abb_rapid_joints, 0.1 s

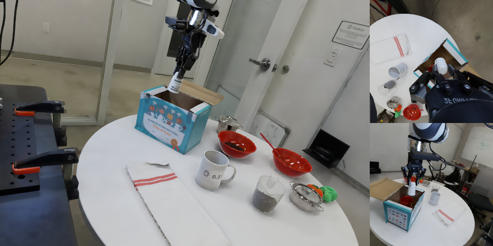R joints 11 34 8 -100 -2 126 32, 597 209 253, -15 2 -99, 22 98 -2, 36. Camera 119 -518 474, 56 72 -41, 83 -49 27
MoveAbsJ [11.2,33.9,7.7,-99.9,-2.3,125.7,32.3], vmax, fine, tool0;
g_MoveTo 36.1;

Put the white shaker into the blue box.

MoveAbsJ [10.9,34.4,8.3,-99.2,-0.9,124.7,31.6], vmax, fine, tool0;
g_MoveTo 0.4;
